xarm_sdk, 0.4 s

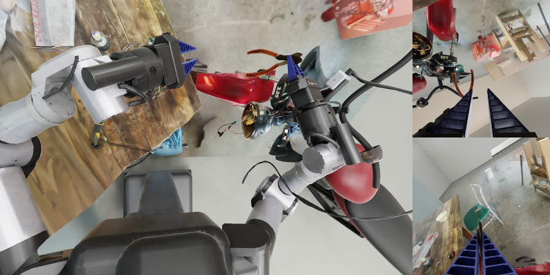R 505 -374 286, 96 20 -21, 8 -87 -48, 8. L 503 -101 254, 44 -68 -58, 89 27 36, 26. Camera 300 -5 810, -3 -23 -97, 0 -97 23
right.set_servo_cartesian([504.8, -373.8, 285.6, -114.1, -58.2, -57.3])
right.set_gripper_position(62)
left.set_servo_cartesian([502.8, -100.8, 253.9, 148.4, 47.0, 82.9])
left.set_gripper_position(212)

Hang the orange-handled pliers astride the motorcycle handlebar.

right.set_servo_cartesian([456.4, -473.5, 323.4, -126.0, -64.8, -66.8])
right.set_gripper_position(2)
left.set_servo_cartesian([502.0, -101.1, 253.6, 148.5, 47.0, 82.9])
left.set_gripper_position(220)
